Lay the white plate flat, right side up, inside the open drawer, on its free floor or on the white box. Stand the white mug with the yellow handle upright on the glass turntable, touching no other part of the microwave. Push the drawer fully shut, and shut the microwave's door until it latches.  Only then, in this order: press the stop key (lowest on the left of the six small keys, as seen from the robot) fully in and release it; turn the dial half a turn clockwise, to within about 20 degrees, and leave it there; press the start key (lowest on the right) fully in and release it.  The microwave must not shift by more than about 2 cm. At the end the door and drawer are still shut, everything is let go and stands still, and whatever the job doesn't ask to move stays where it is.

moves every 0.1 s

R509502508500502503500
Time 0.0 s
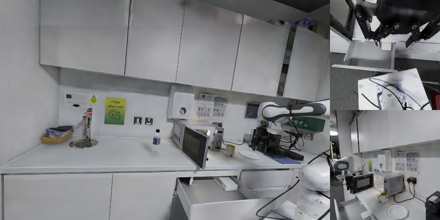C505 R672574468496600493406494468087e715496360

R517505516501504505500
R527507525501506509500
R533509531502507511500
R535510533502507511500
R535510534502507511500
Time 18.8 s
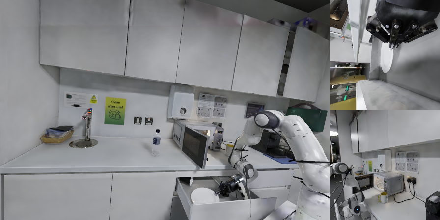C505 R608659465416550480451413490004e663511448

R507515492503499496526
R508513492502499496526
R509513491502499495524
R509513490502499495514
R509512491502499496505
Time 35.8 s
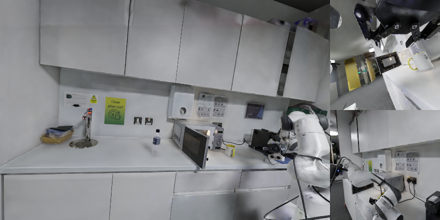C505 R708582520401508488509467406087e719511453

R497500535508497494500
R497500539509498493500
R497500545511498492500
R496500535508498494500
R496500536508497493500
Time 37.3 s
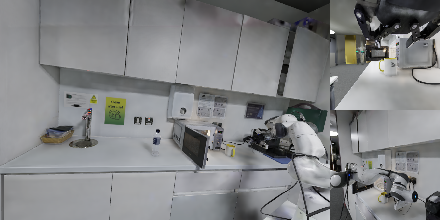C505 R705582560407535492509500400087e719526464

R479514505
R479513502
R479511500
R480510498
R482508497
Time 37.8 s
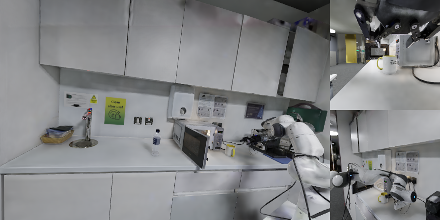C505 R700587562407535491510501400087e717527466

R483507497
R484506496
R484505496
R484504496
R486502496
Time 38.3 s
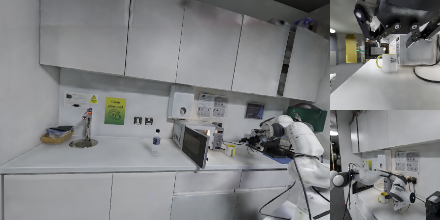C505 R697590562407535491510501400087e715527466

R488500496
R489498495
R490497495
R491497495
R494499494
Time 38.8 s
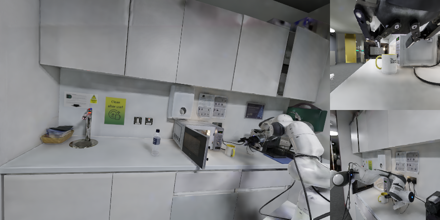C505 R694589562407535492509501400087e714525465

R497501494
R500503495
R502504497
R502503498
R502502500
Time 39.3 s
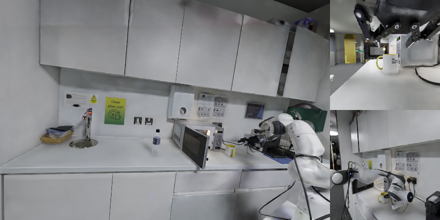C505 R694589561407535492508500400087e714523464

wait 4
R501500502
R501500502
R501500502
hold
hold
hold
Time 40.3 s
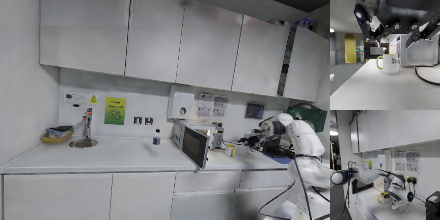C505 R694589561407536492509501400087e714523464

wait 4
R492508500
R484515500
R476521499
R471526498
R468528496
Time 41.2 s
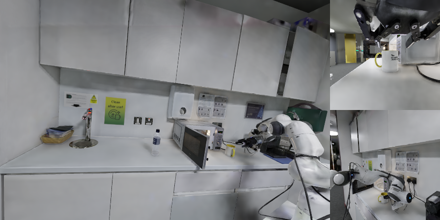C505 R688595562407536491510500400087e712524466

R467527495
R470523494
R473520494
R477515494
R479512494
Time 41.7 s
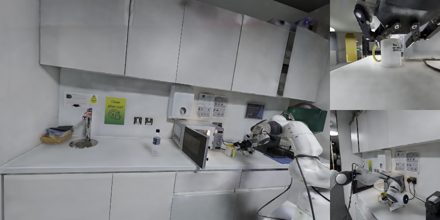C505 R678604561408537490511500401087e708525467

R480510495
R479509495501503501500
R478508495501503501500
R478508495501503501500
R478506495501503502500
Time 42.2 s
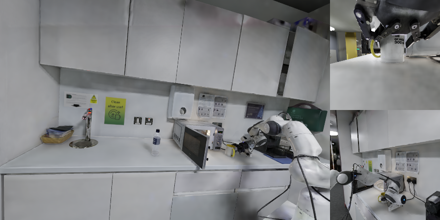C505 R672609560408537489512499401087e705525467

R479505495501503502500
R485502496501504502500
R490499497501504502500
R494497497501504502500
R496495497501504502500
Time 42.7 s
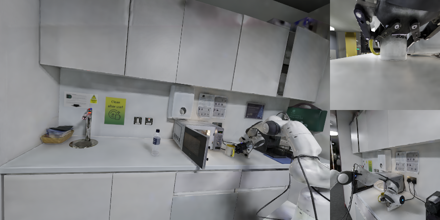C505 R668611560408537489512500401087e704525468

R496495497501503502460
R496495497501503502460
R497496496500503501460
R497496495500502501460
R498496495499501500460
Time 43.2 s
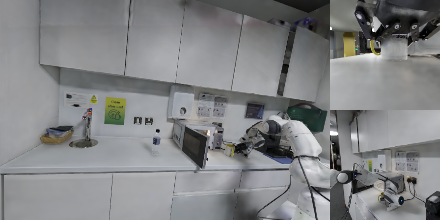C505 R667610560407536492509501400082e703524467

R499496496499500500460
R500496499
R500497501
R501498501
hold
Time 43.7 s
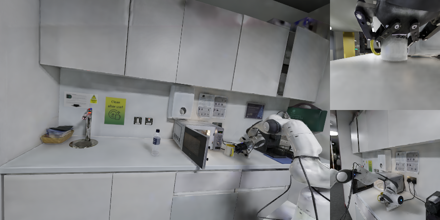C505 R667610559407536492509501400082e703522466

R501489500
R501478500
R501464500
R502453499
R502455498
R503461496
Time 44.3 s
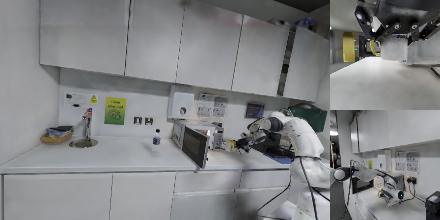C505 R667597561407536494508502400082e703518463

R502476495
R502490494
R502499494497499500490
R502502494497499500490
R502502494497499500490
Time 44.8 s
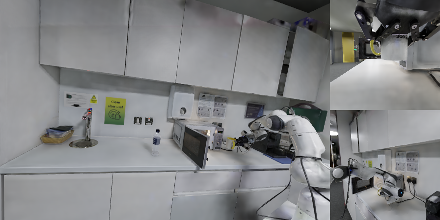C505 R667593560407536494507502400082e703515461

R502501496
R502500496
R502499497
R502500498
hold
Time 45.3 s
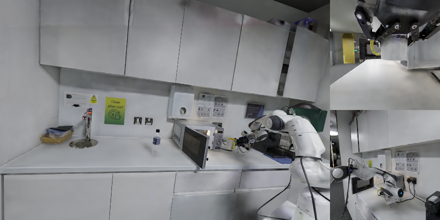C505 R668593559407535493508500400082e703515461

hold
hold
R499499501
R499499502
R500499502
hold
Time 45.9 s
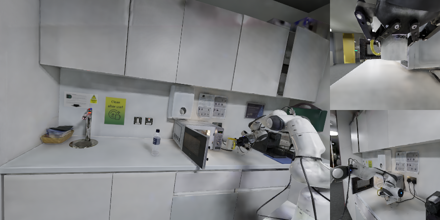C505 R668593559407536492508500400082e703515461

hold
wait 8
R489501500500504500490
R479501500500508500490
R465501499500513500490
R454499496501518500490
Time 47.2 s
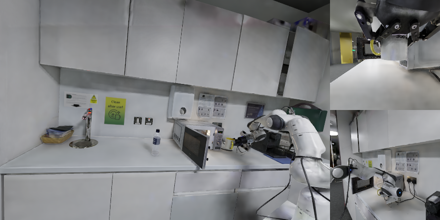C505 R663594561407536497503500400082e701513459

R455496492501518500490
R455495488500520500490
R456494486500522500490
R463495486500521500490
R462497484500521500490
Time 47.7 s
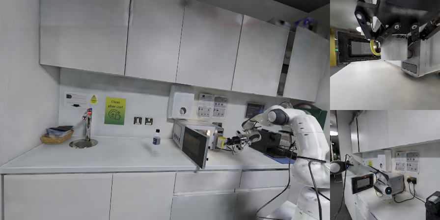C505 R645593561408535516483500402082e693504451

R461497484500522499490
R466499485500520499490
R465499484501520498490
R465500484501520498490
R470501485502519498490
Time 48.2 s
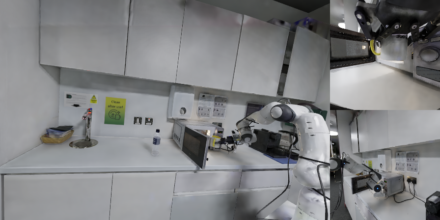C505 R629592561413535535463498407082e687498442

R468502485501519498490
R468502488501520497490
R473503489501519497490
R472503495501518496490
R472504502501518496490
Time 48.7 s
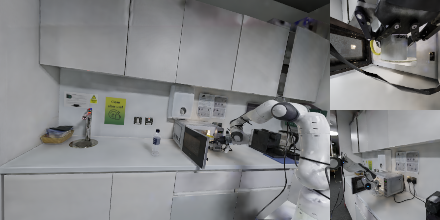C505 R612591559423534554441498419082e680496438

R477504507501517496490
R477505518501516496490
R477509527500515495490
R482513528500513495490
R482516534499512495490
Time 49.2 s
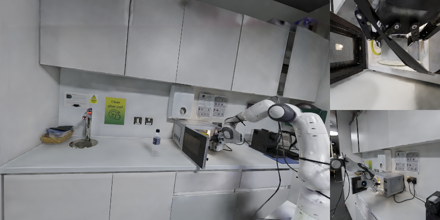C505 R601589565433533567428497430082e674499439

R483517539499512495490
R488516536500510494490e465527518
R486516539500510494490e460532517
R484516540499510494490
R485514535499509495490
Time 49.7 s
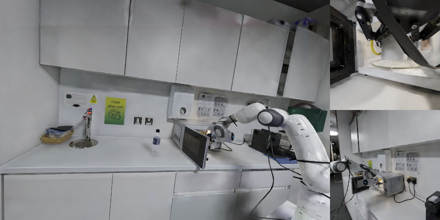C505 R594590578441533574422498438082e664508446

R485514536499509495490
R486516537498509495490e460543514
R488519534498508495490e462543513
R487521528499506495490
R488524520499504495490
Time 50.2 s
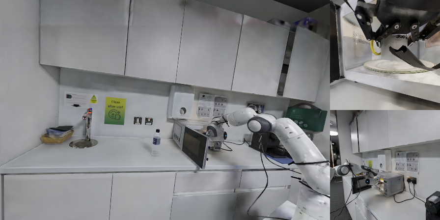C505 R588593589446533577418497444082e655520451

R494525516499503495490
R500524512499503495490
R504523508499503495490
R505518505499503495490e486514499
R506513502499503495490e487510497
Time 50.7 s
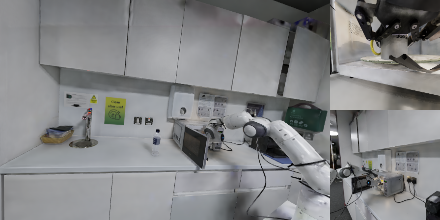C505 R586599593447534578417497444082e651526454

R505509500500502495490
R504509498500502495490
R505509498499502496514
R505509499499502496505
R505508499499502496505
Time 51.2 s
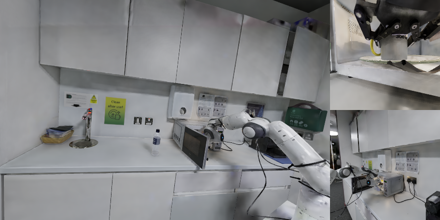C505 R586599593448534578417499445087e649527453

R505509499499502497500
R503509498
R502507499
R502505499
hold
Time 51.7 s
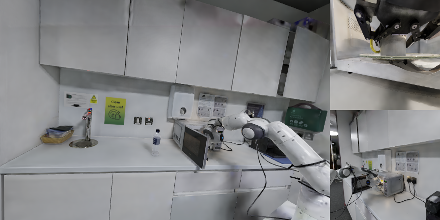C505 R587601593450536579416500446087e648528452

hold
hold
R506496492
R511494484
R516492475
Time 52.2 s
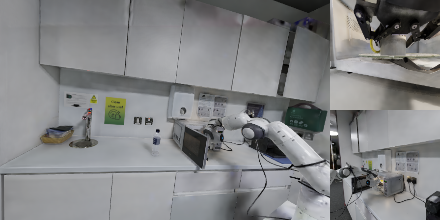C505 R588601592451536579415500447087e648527451

R520490467
R523487460
R524485456499498501500e508454464
R525484450497500501500e510452459
R525484444495501502500
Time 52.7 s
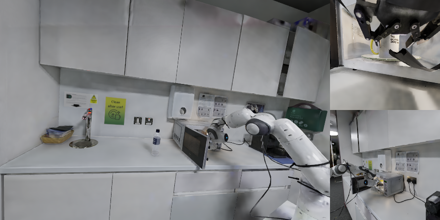C505 R595598584454538580414502449087e649518444

R520487447494501504500
R523488446493502504500
R527488445492503504500e520459461
R528487444492504503500e520460459
R525488444492504503482
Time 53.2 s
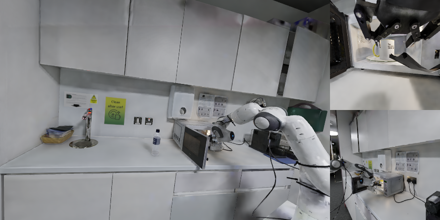C505 R603593571458543580411498454085e652507433

R520491447492503503482
R518493453493502504486
R517494460494502503500e518477473
R515495466495501502500e514481475
R509498471496500502500
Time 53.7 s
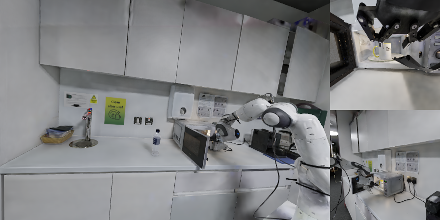C505 R609590560462547580409494460069e655500424

R505501473496499502500
R506502476496499502500
R508501478496499502500e508490484
R508499478496499503500e507490483
R506499477496498502500
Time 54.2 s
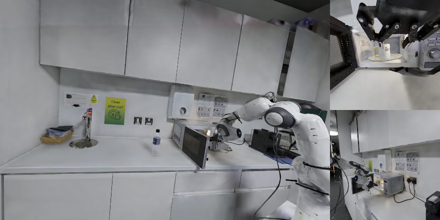C505 R611589556463548580408493462069e655499420

R503502478496498502500
R503504481496498501500
R503504484497498501500e509492492
R503504486497497502500e509493494
R502504487497497502500
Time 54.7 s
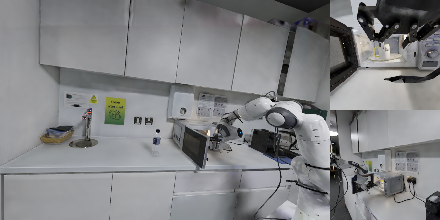C505 R612588554464549579408492463069e654498418

R501505487498497501500
R500504489498497502500
R499501492499497502500
R499499496
R499498499
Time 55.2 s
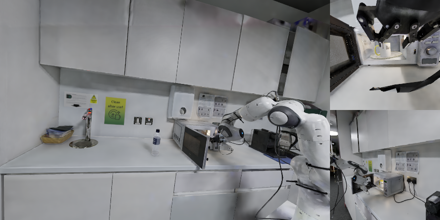C505 R612590551461551577409490461069e656497417

R499498500
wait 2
R499501502
R500501502
R500501502
R500501502
R500501502
R500501502
R500501502
R500501502
R500501502
R500501502
hold
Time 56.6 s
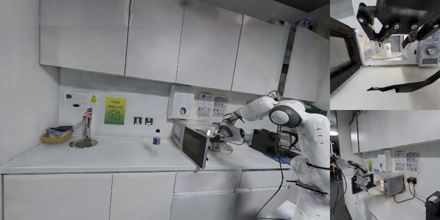C505 R612589551460550577409489460069e657496417

hold
hold
R499499502
R499499502
hold
